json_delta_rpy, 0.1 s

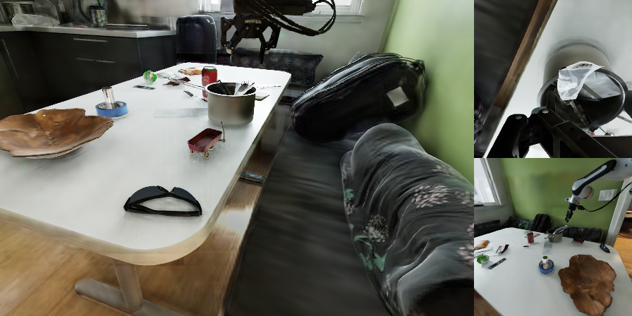R 815 -81 206, 22 26 -94, -77 64 0, 73. Camera 280 -503 309, 67 55 -50, 65 -76 4

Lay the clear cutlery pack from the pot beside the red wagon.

{"arm": {"position": {"x": 0.8, "y": 0.7, "z": -2.6}, "rotation": {"roll": 0.1, "pitch": -0.2, "yaw": 0.1}, "grip": 0.82}}
